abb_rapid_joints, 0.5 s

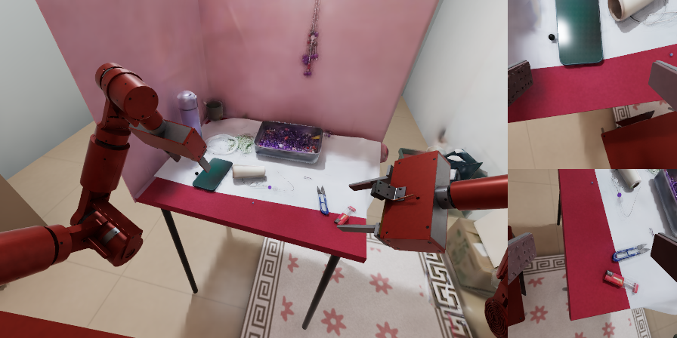R joints 151 -83 -96 -104 52 120 -36, 473 -146 175, 41 57 -72, 91 -27 31, 94. L joints -139 -100 116 -103 -11 125 -19, 585 253 153, 42 -13 -90, -29 -96 0, 94. Torso joints 589. Base. Head 8 41. Camera 109 7 575, 74 12 -66, 16 -99 0
T_ROB_R: MoveAbsJ [151.2,-83.5,-96.1,-103.8,52.2,120.1,-35.6], vmax, fine, tool0;
T_ROB_R: g_MoveTo 94.0;
T_ROB_L: MoveAbsJ [-139.4,-99.6,116.0,-102.6,-11.3,124.7,-19.1], vmax, fine, tool0;
T_ROB_L: g_MoveTo 94.0;
Set_torso [589.2];
Set_base [0.0,0.0,0.0];
Set_head [8.3,41.3];

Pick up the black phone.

Set_base [22.9,-10.0,0.5];
